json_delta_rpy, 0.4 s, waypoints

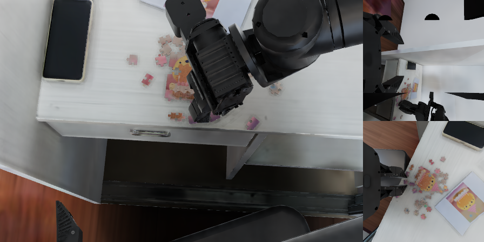R 337 -84 34, 0 0 -100, 11 -99 0, 25. L 267 234 157, 95 -15 -26, -16 -99 -2, 108. Camera 149 33 797, 24 -7 -97, -30 -95 0

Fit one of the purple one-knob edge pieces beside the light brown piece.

{"right": {"position": {"x": -4.5, "y": -2.8, "z": 2.0}, "rotation": {"roll": 0.2, "pitch": -0.2, "yaw": 5.9}, "grip": 0.25}}
